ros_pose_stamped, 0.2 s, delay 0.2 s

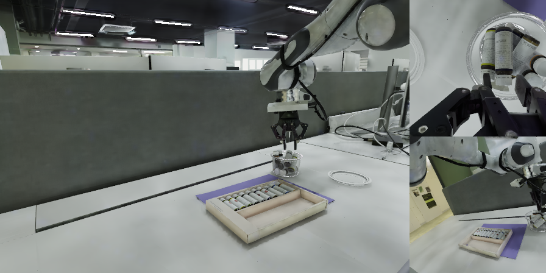R 699 -283 100, -12 0 -99, 88 47 -10, 30. Camera 150 499 354, 80 -55 -22, -57 -82 -2
pose: {position: {x: 0.6986, y: -0.2828, z: 0.1002}, orientation: {x: -0.515, y: -0.855, z: 0.031, w: 0.050}}
gripper: {position: 0.0301}

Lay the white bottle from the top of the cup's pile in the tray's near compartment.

pose: {position: {x: 0.7037, y: -0.2836, z: 0.0836}, orientation: {x: -0.515, y: -0.855, z: 0.028, w: 0.048}}
gripper: {position: 0.0300}
